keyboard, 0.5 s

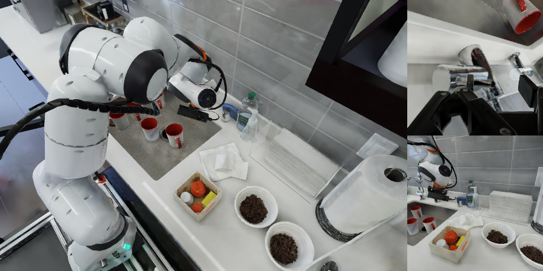R -64 770 845, -23 62 75, -92 -39 5, 59. Camera 1047, 0 79 61, 100 0 0

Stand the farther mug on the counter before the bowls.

> d15 r37 s52 k3 l1 x1
